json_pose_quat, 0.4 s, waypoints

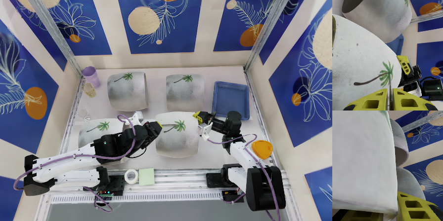R 264 -150 202, 48 87 -11, 41 -11 90, 10. L 176 16 293, 66 -59 -46, 13 -52 85, 3. Camera -153 -22 988, 50 1 -86, -2 -100 -2
{"right": {"position": [0.264, -0.150, 0.202], "rotation": [0.027, 0.337, 0.666, 0.665], "gripper": 0.010}, "left": {"position": [0.176, 0.016, 0.293], "rotation": [0.436, 0.824, 0.229, 0.282], "gripper": 0.003}}

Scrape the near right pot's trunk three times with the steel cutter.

{"right": {"gripper": 0.007}, "left": {"position": [0.177, 0.009, 0.307], "rotation": [0.466, 0.807, 0.230, 0.280], "gripper": 0.000}}
